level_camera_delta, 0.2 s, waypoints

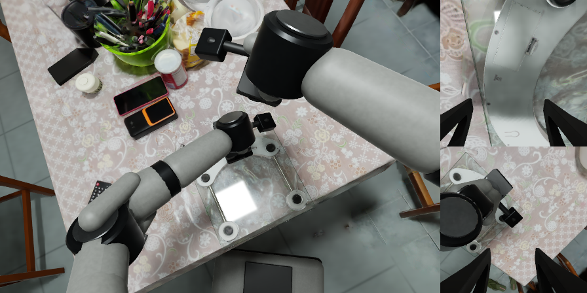R 17 464 259, -16 97 19, 35 -12 93, 44. L -46 769 248, 0 100 0, 35 0 -94, 66. Camera 809, -10 95 31, 99 11 0

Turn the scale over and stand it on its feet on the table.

R500500500500500500501 L500505498500500500502
